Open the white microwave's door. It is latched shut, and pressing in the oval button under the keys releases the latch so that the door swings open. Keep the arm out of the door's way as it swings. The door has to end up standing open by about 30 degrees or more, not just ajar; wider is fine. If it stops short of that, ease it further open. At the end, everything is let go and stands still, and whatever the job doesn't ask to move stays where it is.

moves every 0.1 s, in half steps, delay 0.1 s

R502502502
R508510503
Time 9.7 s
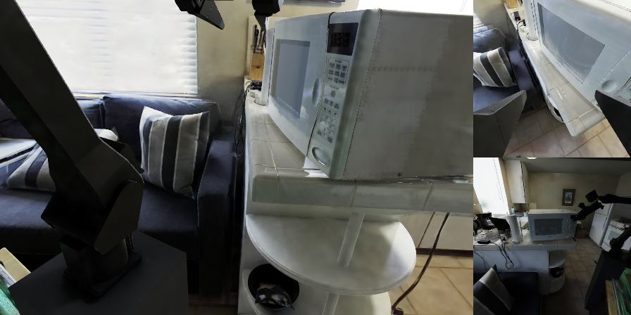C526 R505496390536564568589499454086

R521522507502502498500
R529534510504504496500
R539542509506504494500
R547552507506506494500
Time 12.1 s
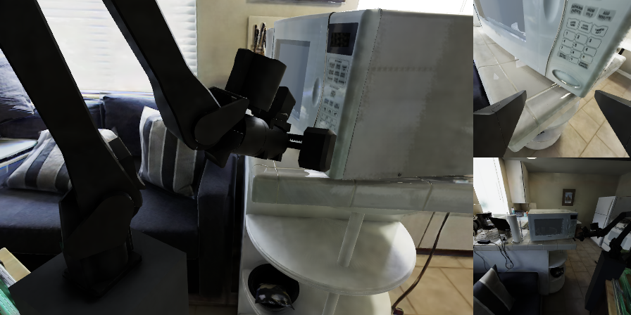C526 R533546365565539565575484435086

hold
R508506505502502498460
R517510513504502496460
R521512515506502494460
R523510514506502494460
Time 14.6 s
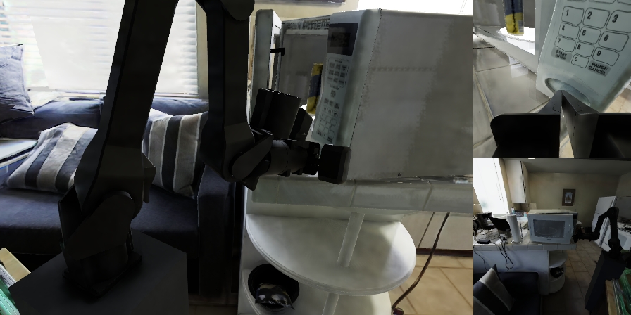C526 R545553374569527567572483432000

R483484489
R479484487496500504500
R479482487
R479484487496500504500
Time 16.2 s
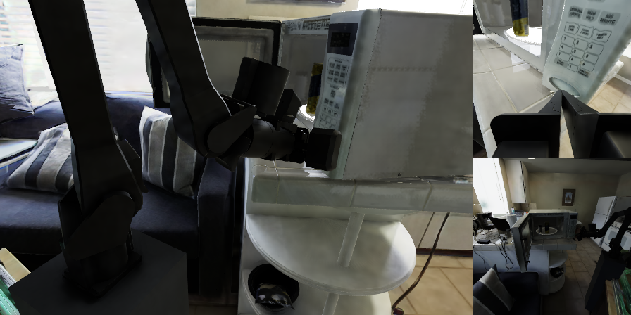C526 R537545368568534565573483433004

R483484483496500504540
R483482483496500504540
R481482483496500504537
R483482483496500504524
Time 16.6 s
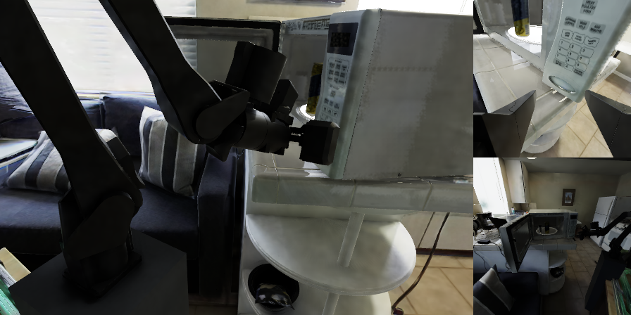C526 R534542365567537564573484433072

R483480485496500504500
R491486491
R498494496
hold
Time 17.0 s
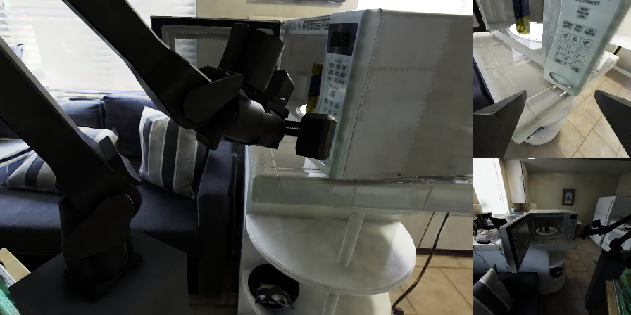C526 R531540362566541563573484434085

hold
hold
hold
hold
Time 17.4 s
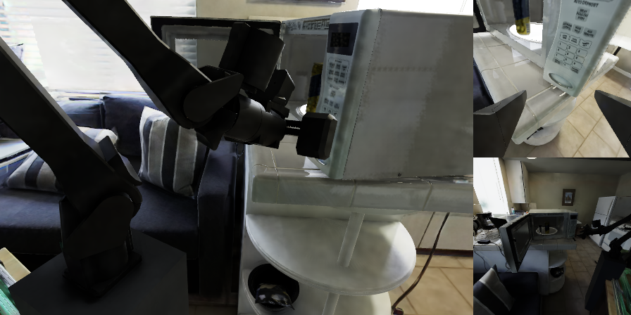C526 R531540362566541563573484434085

hold
hold
hold
hold
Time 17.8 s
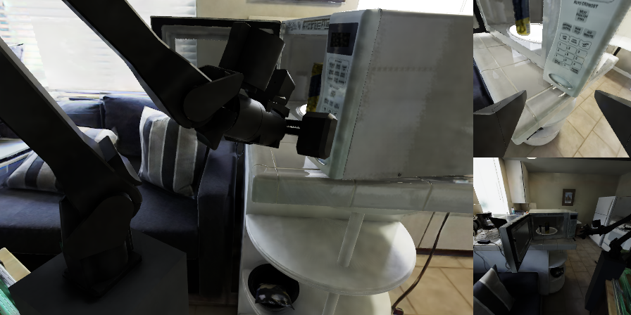C526 R531539362566541563573484434085

hold
hold
hold
hold
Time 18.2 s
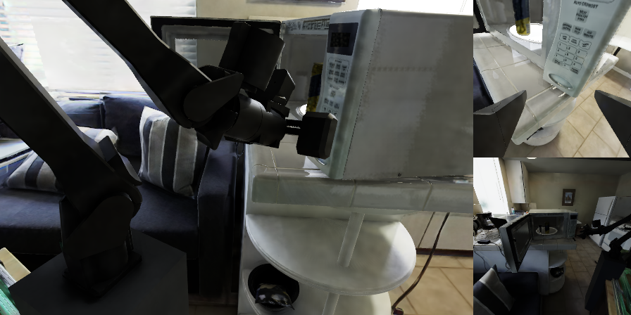C526 R531539362566541563573484434085

done
